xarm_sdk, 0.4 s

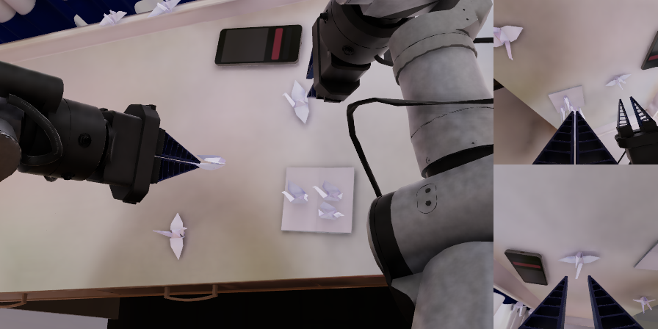R 510 -110 67, 12 42 -90, -99 4 -11, 29. L 381 51 137, 12 -39 -91, 95 -23 23, 4. Camera 139 -222 726, 35 29 -89, -1 -95 -31
right.set_servo_cartesian([510.3, -109.6, 67.3, -172.8, 24.8, -89.2])
right.set_gripper_position(238)
left.set_servo_cartesian([380.6, 50.7, 137.2, 166.1, 20.1, 71.5])
left.set_gripper_position(36)

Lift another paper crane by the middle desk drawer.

right.set_servo_cartesian([510.1, -109.5, 67.2, -172.9, 24.8, -89.3])
right.set_gripper_position(247)
left.set_servo_cartesian([351.8, -0.2, 126.1, 173.1, 5.5, 67.2])
left.set_gripper_position(23)
